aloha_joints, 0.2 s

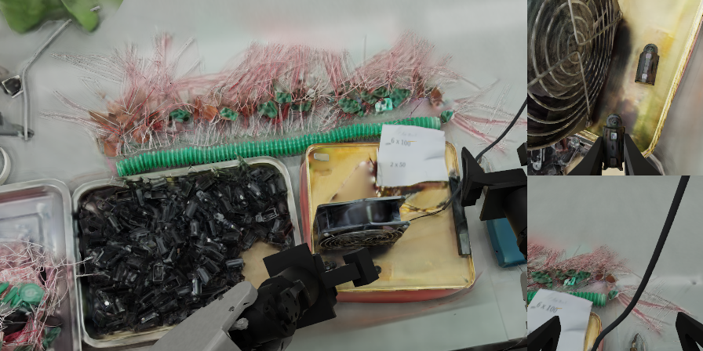R joints 31 -5 -4 126 -5 -27 -1, 441 -265 171, 92 -3 -38, -3 -100 1, 89. L joints 0 39 -48 -124 -18 50 33, 334 2 93, 33 -46 -82, -94 -21 -26, 16. Camera 169 112 1022, 33 -6 -94, -17 -98 0
[-0.008, 0.689, -0.840, -2.166, -0.318, 0.881, 0.584, 0.18, 0.542, -0.080, -0.065, 2.201, -0.091, -0.477, -0.015, 0.99]

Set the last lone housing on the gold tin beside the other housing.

[-0.026, 0.654, -0.833, -2.148, -0.347, 0.878, 0.592, 0.02, 0.539, -0.080, -0.065, 2.204, -0.092, -0.483, -0.015, 0.99]
